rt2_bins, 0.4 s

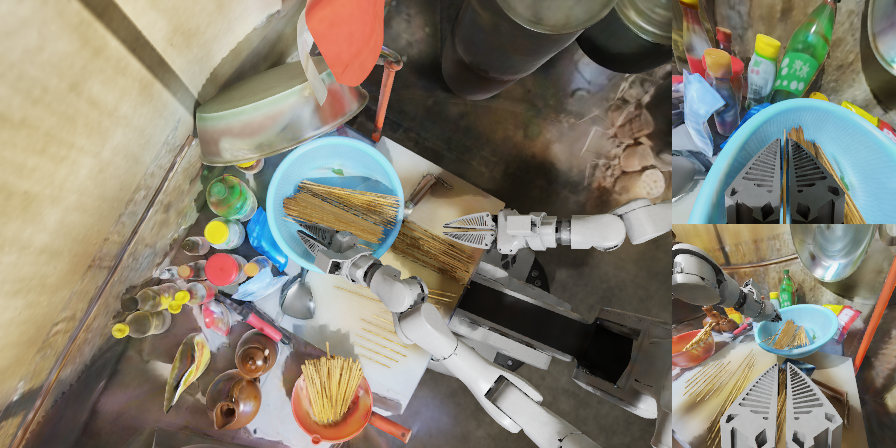R 415 -112 163, 83 32 -46, 31 -95 -9, 12. L 741 25 109, 79 -13 -60, 10 -94 34, 11. Camera 640 61 1379, 3 -6 -100, -92 -40 0

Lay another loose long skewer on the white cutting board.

0 128 128 128 128 128 128 229 129 130 128 123 128 128 230
